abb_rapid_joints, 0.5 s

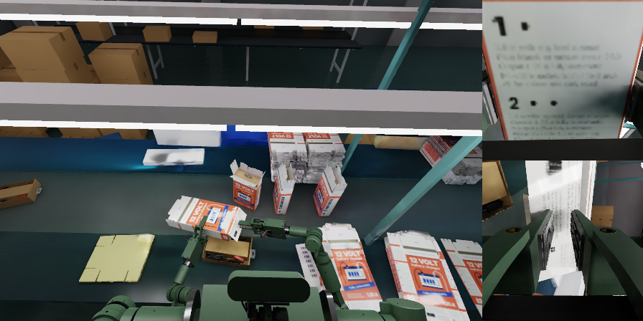R joints 117 -107 65 96 42 -71 57, 444 42 293, 28 90 -32, 14 29 94, 17. L joints -46 -112 124 -132 1 13 -62, 474 221 257, 96 -28 -5, 9 13 99, 68. Camera -75 57 1292, 69 0 -72, 1 -100 1
T_ROB_R: MoveAbsJ [117.3,-106.5,65.2,96.2,42.4,-70.6,56.5], vmax, fine, tool0;
T_ROB_R: g_MoveTo 17.0;
T_ROB_L: MoveAbsJ [-46.4,-111.7,123.8,-131.5,0.7,13.0,-62.1], vmax, fine, tool0;
T_ROB_L: g_MoveTo 67.7;

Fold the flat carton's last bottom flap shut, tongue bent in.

T_ROB_R: MoveAbsJ [115.8,-111.7,64.5,94.4,39.7,-67.1,54.4], vmax, fine, tool0;
T_ROB_R: g_MoveTo 18.9;
T_ROB_L: MoveAbsJ [-46.4,-111.9,123.0,-131.0,-2.6,12.6,-65.2], vmax, fine, tool0;
T_ROB_L: g_MoveTo 56.8;
